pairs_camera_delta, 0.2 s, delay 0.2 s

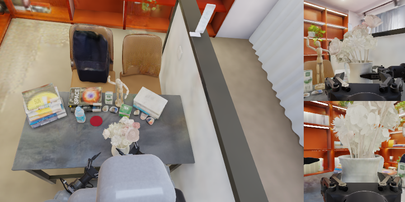R -195 265 1195, -84 -53 14, 51 -68 52, 89. L -269 332 1106, 63 -65 42, 76 61 -21, 88. Camera 1342, 17 -51 -84

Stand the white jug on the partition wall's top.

R: position x=-7 y=-5 z=+1 rotation rx=+0.5 ry=-0.1 rz=+0.3 grip=-41 | L: position x=+0 y=+0 z=+0 grip=+1
